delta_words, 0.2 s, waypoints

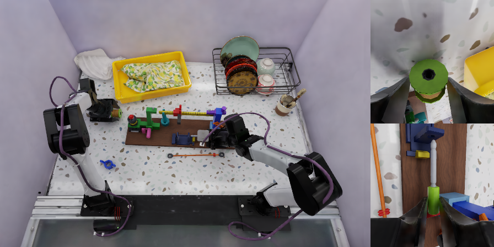R 111 902 437, -66 64 39, 4 -49 87, 16. L -324 941 575, 12 94 31, 3 -32 95, 54. Camera 966, 0 87 49, 100 -1 0

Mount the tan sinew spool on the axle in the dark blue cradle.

R right 0 tipaway 0 close 15 L left 1 up 6 away 2 tipaway 0 close 1
